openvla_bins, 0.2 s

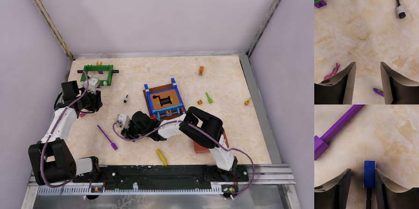R -166 150 987, -84 14 52, 15 -86 48, 36. L -303 -11 971, 29 -26 92, 93 31 -21, 39. Camera 945, -3 -49 -87

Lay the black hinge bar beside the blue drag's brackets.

132 126 123 128 128 128 107 128 128 128 128 128 128 118
